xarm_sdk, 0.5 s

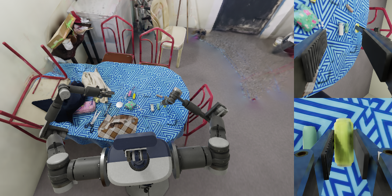R 520 -230 60, 39 0 -92, 0 -100 0, 23. L 527 195 289, 14 -76 -63, 1 -64 77, 42. Camera -100 -40 1322, 48 -3 -88, -9 -100 -2
right.set_servo_cartesian([519.8, -230.2, 60.5, -179.9, -22.9, 0.1])
right.set_gripper_position(256)
left.set_servo_cartesian([526.7, 194.6, 289.4, 129.4, -4.9, 6.8])
left.set_gripper_position(482)

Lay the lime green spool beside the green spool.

right.set_servo_cartesian([518.1, -228.8, 32.4, -179.6, -22.9, 0.1])
right.set_gripper_position(211)
left.set_servo_cartesian([525.9, 192.3, 288.3, 129.4, -4.8, 6.6])
left.set_gripper_position(502)
